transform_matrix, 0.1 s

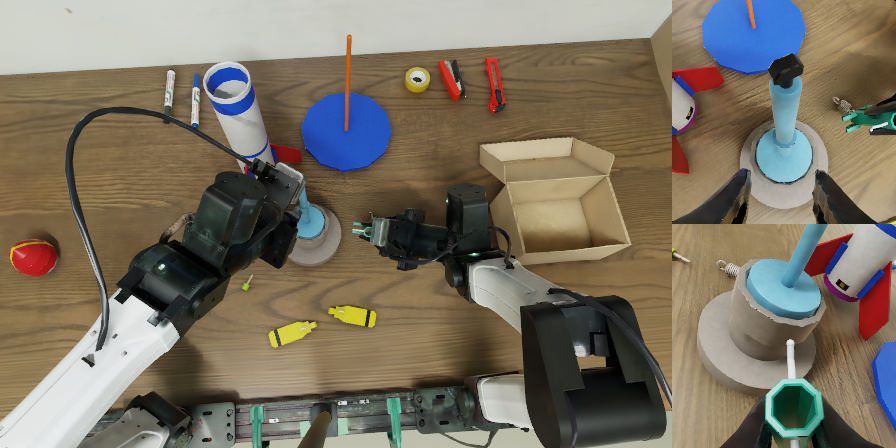R 303 -94 100, 36 84 -41, 90 -19 39, 17. L 300 36 219, 58 -41 -70, -58 -81 0, 27. Camera 54 -25 835, 34 -2 -94, -7 -100 0
right matrix: -0.251 0.899 0.359 0.303 0.512 -0.191 0.837 -0.094 0.821 0.395 -0.412 0.100; gripper: 0.017
left matrix: 0.573 -0.580 0.579 0.300 -0.408 -0.815 -0.411 0.036 0.711 -0.001 -0.704 0.219; gripper: 0.027

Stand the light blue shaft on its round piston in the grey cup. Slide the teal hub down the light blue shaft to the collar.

right gripper: 0.000
left matrix: 0.566 -0.581 0.586 0.301 -0.405 -0.814 -0.416 0.036 0.718 -0.002 -0.696 0.224; gripper: 0.028
